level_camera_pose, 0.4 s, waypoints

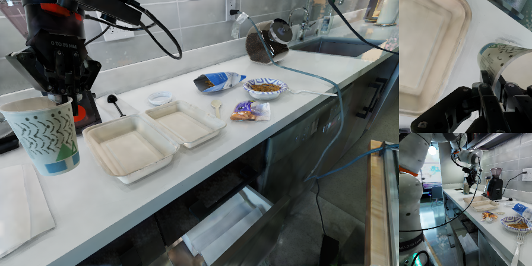R -239 136 298, -14 94 -31, -38 -34 -86, 7. Camera 303, -4 56 83, 100 8 0
R440534325486594469462466414007

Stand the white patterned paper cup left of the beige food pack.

R438546324487595472460469414008
